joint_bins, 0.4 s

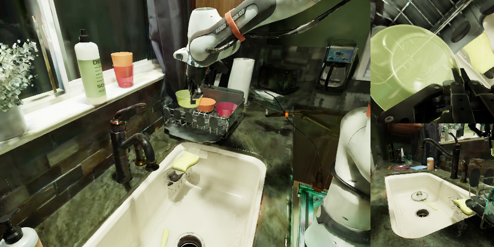R joints 8 -2 -28 -125 -9 136 -58, 547 -216 210, 18 -17 -97, -67 70 -25, 3. Camera 180 533 521, 42 -79 -45, -88 -47 0

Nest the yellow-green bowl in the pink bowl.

120 131 120 131 128 127 127 1
